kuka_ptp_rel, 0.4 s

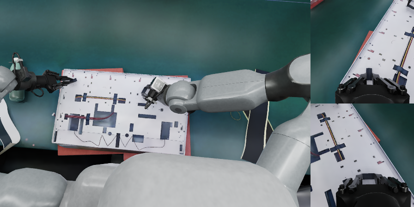R joints 33 62 -100 114 98 -19 24, 388 71 110, 26 46 -85, 91 -40 6, 30. L joints 6 -4 59 -88 -42 -3 41, 406 393 104, 34 -54 -77, -88 -47 -6, 14. Camera 115 -2 1073, 22 2 -97, 9 -100 0

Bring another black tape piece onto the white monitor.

R: PTP_REL {A1 -1.08, A2 0.74, A3 -0.24, A4 -1.08, A5 -0.49, A6 0.57, A7 0.00}
R: GRIP(0.0)
L: PTP_REL {A1 0.38, A2 -0.43, A3 0.29, A4 0.59, A5 0.03, A6 -0.58, A7 -0.41}
L: GRIP(0.0)
